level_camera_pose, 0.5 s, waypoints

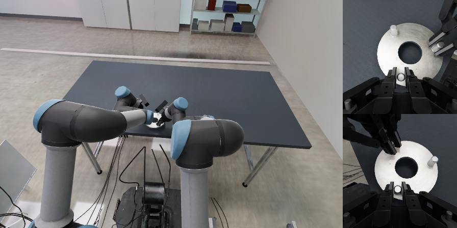R -53 883 788, -45 85 28, 54 0 84, 14. L -140 880 828, 39 90 20, 46 0 -89, 14. Camera 947, 2 71 70, 100 -3 0
R487721447455585528554500584014 L465720457539590520546500411014

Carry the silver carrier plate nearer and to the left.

R484729445456585529554500584000 L463728455539590520546500411000
